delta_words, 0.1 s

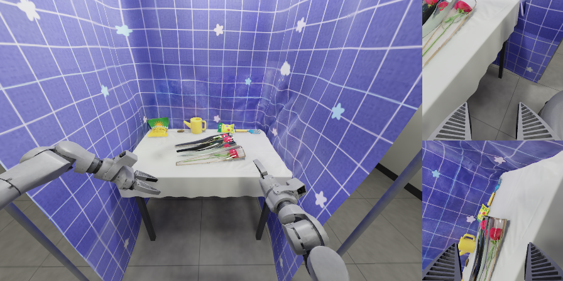R 221 478 539, -5 24 97, 37 91 -21, 96. L -248 530 498, 63 71 30, 43 -1 -90, 70. Base. Camera 619, 0 51 86, 100 0 0

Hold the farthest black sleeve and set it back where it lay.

R right 0 L right 0 close 1 B509501499
